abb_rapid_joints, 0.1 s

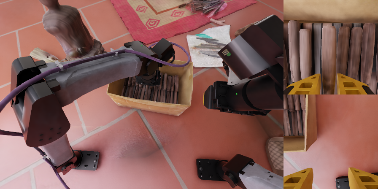R joints 36 72 81 -88 12 41, 194 -199 241, 29 -4 -96, -11 -99 1, 38. L joints -45 118 96 -53 -13 -37, 348 5 95, 34 -3 -94, -11 -99 -1, 16. Camera 57 1 559, 42 6 -90, 6 -100 -4
T_ROB_R: MoveAbsJ [36.0,71.6,81.2,-87.6,11.7,40.9], vmax, fine, tool0;
T_ROB_R: g_MoveTo 38.3;
T_ROB_L: MoveAbsJ [-45.1,117.8,96.4,-53.2,-13.0,-36.9], vmax, fine, tool0;
T_ROB_L: g_MoveTo 16.4;

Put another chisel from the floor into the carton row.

T_ROB_R: g_MoveTo 39.4;
T_ROB_L: MoveAbsJ [-45.1,118.5,94.8,-51.0,-12.9,-37.0], vmax, fine, tool0;
T_ROB_L: g_MoveTo 0.0;
